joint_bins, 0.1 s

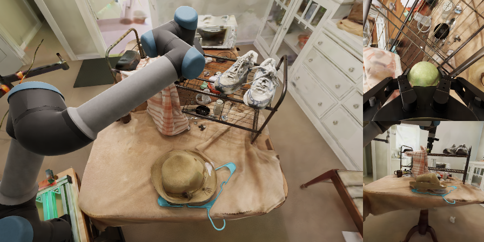R joints -173 -47 38 -85 -75 -342, 761 299 341, 4 27 -96, -17 -95 -27, 60. Camera 456 -267 849, 29 51 -81, 87 -49 -1

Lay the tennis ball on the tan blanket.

128 128 125 131 128 128 60
